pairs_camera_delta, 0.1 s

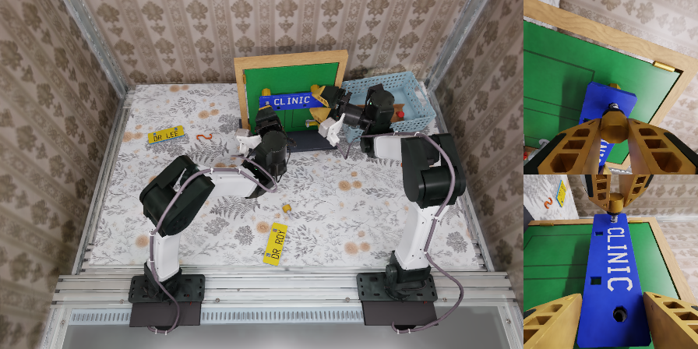R 152 -205 954, -90 -38 23, -2 -49 -87, 58. L 20 -174 932, -9 -86 50, -35 -44 -83, 23. Camera 950, -3 -49 -87

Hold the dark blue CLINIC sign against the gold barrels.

R: position x=+0 y=+0 z=+0 grip=-41 | L: position x=+0 y=-2 z=+0 rotation rx=-1.5 ry=-11.6 rz=+6.1 grip=-23
